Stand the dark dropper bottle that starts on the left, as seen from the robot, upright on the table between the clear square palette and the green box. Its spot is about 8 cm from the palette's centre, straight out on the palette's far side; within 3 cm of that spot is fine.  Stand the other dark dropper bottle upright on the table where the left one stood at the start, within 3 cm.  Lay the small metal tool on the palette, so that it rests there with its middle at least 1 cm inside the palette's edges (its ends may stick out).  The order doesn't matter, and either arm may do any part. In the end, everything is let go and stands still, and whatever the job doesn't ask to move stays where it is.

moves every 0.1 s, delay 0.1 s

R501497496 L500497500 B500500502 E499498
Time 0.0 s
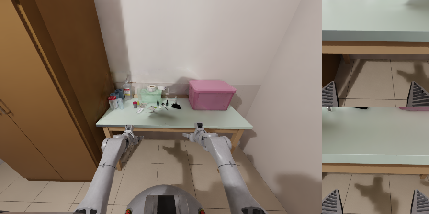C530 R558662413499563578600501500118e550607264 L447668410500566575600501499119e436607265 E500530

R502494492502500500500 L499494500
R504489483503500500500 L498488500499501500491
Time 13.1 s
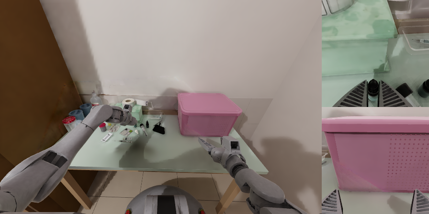C530 R574617367500534594600500500118e558590203 L451636428508571570599500489017e410570293 E500530

L500500500500500500494
L500500500500500500494
L500493500500500500504
L500485500
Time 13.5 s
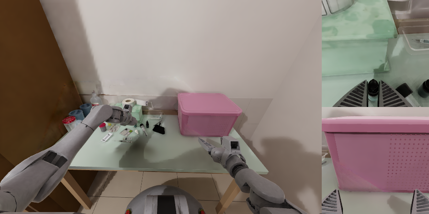C530 R574617367500534594600500500118e558590204 L451636428508571570599500489017e410570294 E500530

L501481500e494491502
L501482500e494490503
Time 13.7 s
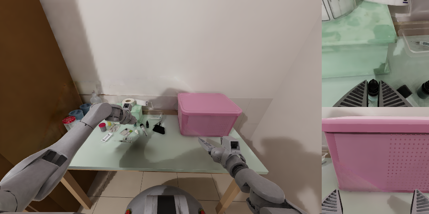C530 R574617367500534594600500500118e558590204 L451633427508571570599500489017e410569294 E500530

L497487502
L499494501
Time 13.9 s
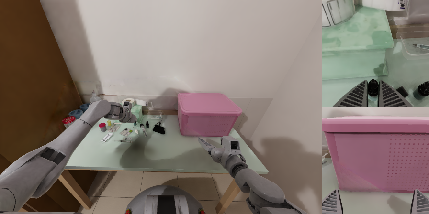C530 R574617367500534594600500500118e558590204 L451630428508571570599500489017e409567295 E500530

hold
hold
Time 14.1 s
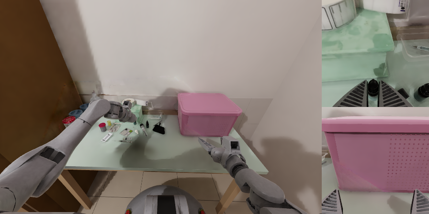C530 R574617367500534594600500500118e558590204 L451630428508571570599500489017e409567295 E500530

hold
L492499501
L483499503500498500500
L475504505500496500500
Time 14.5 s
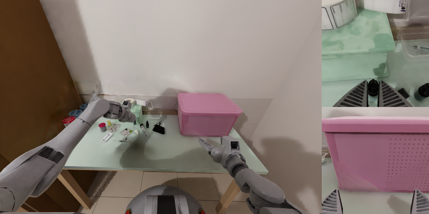C530 R574617367500534594600500500118e558590204 L449630428508571570599500489017e408567294 E500530

L473508505501495500500
L482512504501497500500
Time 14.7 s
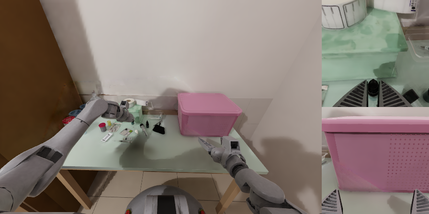C530 R574617367500534594600500500118e558590203 L445630429506571570600500492017e407566294 E500530

L492516501
L498515500
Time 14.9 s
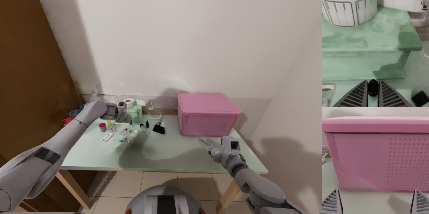C530 R574617367500534594600500500118e558590203 L442633429505571571600500493017e407566293 E500530

L498511500
L499506500
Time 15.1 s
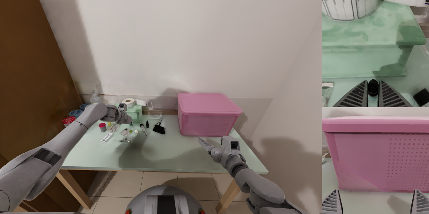C530 R574617367500534594600500500118e558590203 L441635429505571571600500493017e407566293 E500530

L499503499
L500502500500500500524
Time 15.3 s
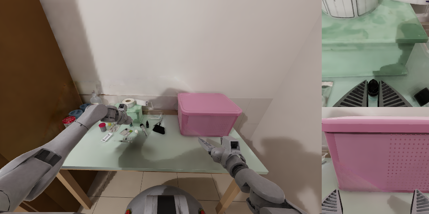C530 R574617367500534594600500500118e558590203 L441636429505571570600500493017e407567293 E500530

L500501500500500500524
L500501500500500500516
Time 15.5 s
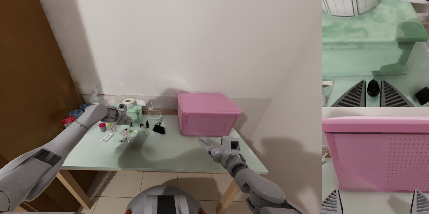C530 R574617367500534594600500500118e558590203 L441636429505571570600500493031e407567293 E500530

hold
hold
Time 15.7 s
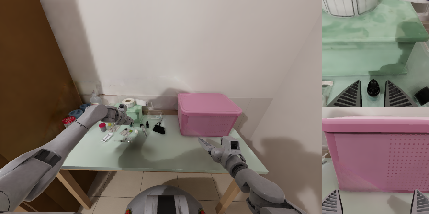C530 R574617367500534594600500500118e558590203 L441636429505571570600500493040e407567293 E500530

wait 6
L499494494
L499488489
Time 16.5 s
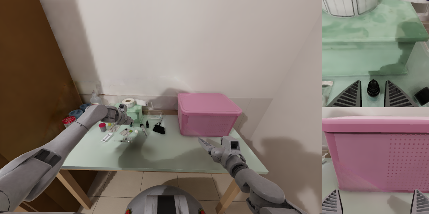C530 R574617367500534594600500500118e558590203 L441636429505571570600500493040e407567293 E500530

L499478476
L500471466
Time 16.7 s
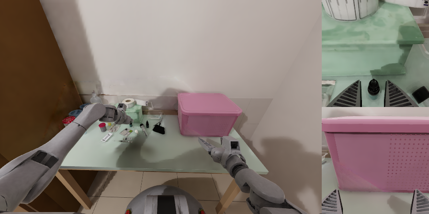C530 R574617367500534594600500500118e558590204 L441632427505570571600500494040e406567290 E500530

L518476467499505501500
L536484471499510501500
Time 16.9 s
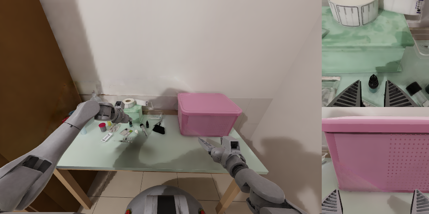C530 R574617367500534594600500500118e558590204 L442626420505570571600500493040e404568287 E500530

L549489481500513500500e494490503
L554494488500513501500e496486510
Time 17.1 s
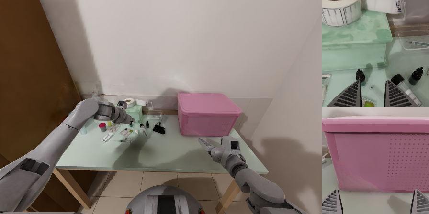C530 R574617367500534594600500500118e558590204 L451624415511571569599500485040e403568286 E500530

L548495498501512501505
L546495503501512500505
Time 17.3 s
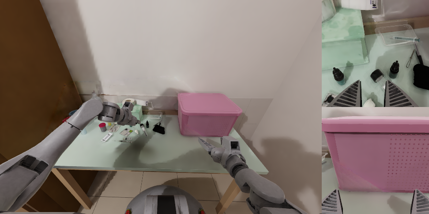C530 R574617367500534594600500500118e558590204 L462624413517572568597500476041e403566288 E500530

L530501508501507500500
L515504512
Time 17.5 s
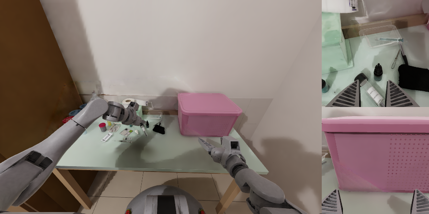C530 R574617367500534594600500500118e558590204 L470624413522572566595501469044e404565291 E500530

L506503508e501494507
L503499503e498493503
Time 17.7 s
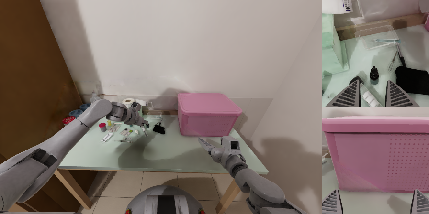C530 R574617367500534594600500500118e558590204 L473626415522571566595501468044e405565293 E500530

L497496503
L498497502
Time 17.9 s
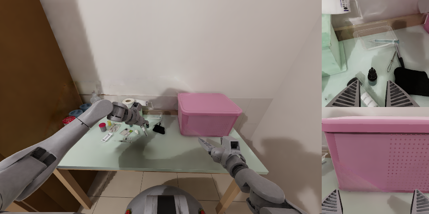C530 R574617367500534594600500500118e558590204 L473626415522571567595501468044e405564293 E500530

hold
hold
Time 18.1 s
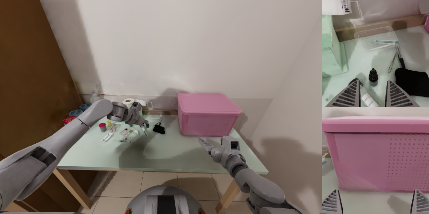C530 R574617367500534594600500500118e558590204 L473625416522571567595501468044e405563294 E500530

hold
hold
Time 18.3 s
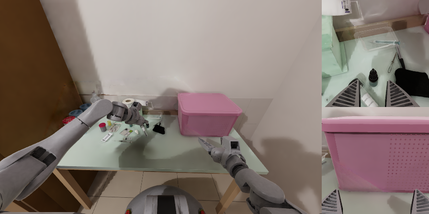C530 R574617367500534594600500500118e558590204 L473625416522571567595501468044e405563294 E500530

L502505505
L503510509
L506515517
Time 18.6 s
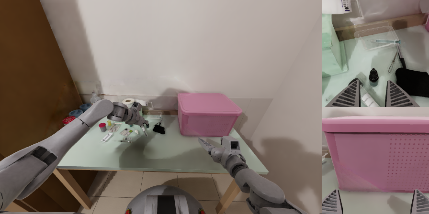C530 R574617367500534594600500500118e558590204 L473627416522571567595501468044e406563294 E500530

L508519522
L508516520
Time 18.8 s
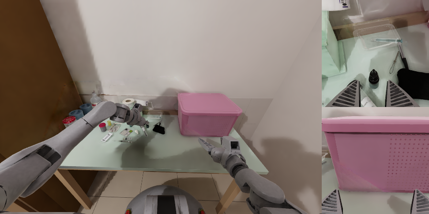C530 R574617367500534594600500500118e558590204 L474631420522571566595501468044e408563296 E500530

L507510516
L505507512
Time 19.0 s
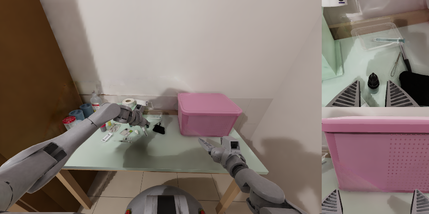C530 R574617367500534594600500500118e558590204 L475634423522571567595501468044e410563299 E500530

L504505509
L502502505500501499487
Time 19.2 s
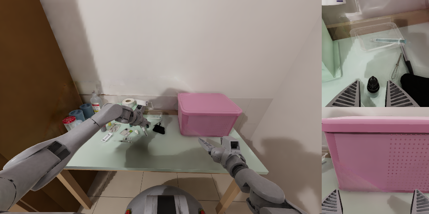C530 R574617367500534594600500500118e558590203 L476636425522571567595501468044e411563300 E500530

L502500503500501499487
L500499502501500500494
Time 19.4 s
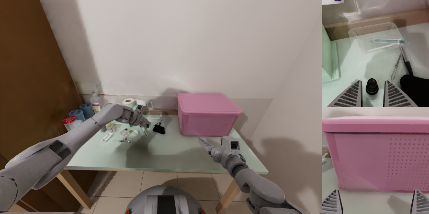C530 R574617367500534594600500500118e558590204 L477636426523571566595500467033e412563301 E500530

hold
hold
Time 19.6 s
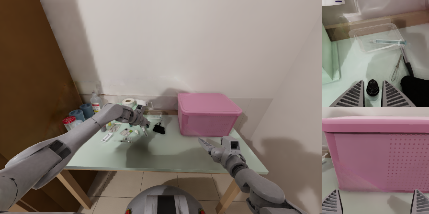C530 R574617367500534594600500500118e558590204 L477636426523571567595500467030e412563301 E500530

hold
hold
